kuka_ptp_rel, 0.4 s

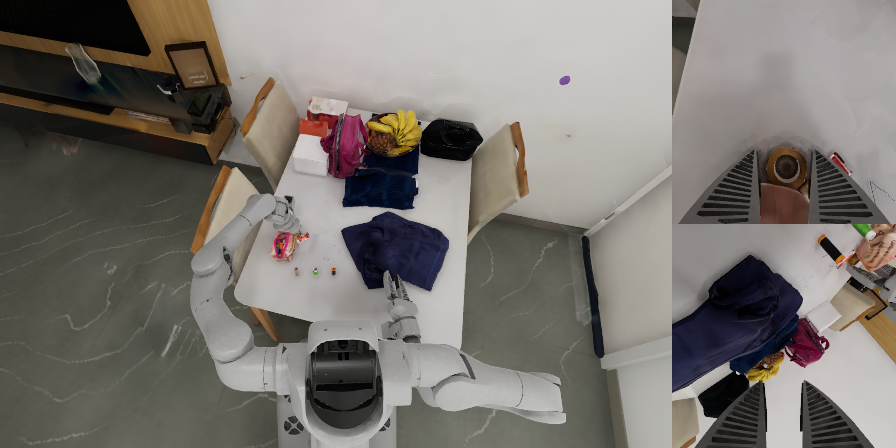R joints -85 -74 -51 -137 -137 -58 49, 353 -200 172, 97 9 -23, 6 81 58, 39. L joints -14 35 73 -67 -106 58 38, 640 177 27, 31 -6 -95, -19 -98 0, 56. Camera -119 20 1330, 51 -2 -86, -3 -100 1

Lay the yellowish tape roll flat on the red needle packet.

R: GRIP(40.6)
L: PTP_REL {A1 -0.05, A2 -0.05, A3 0.09, A4 0.08, A5 0.17, A6 0.06, A7 -0.09}
L: GRIP(38.8)
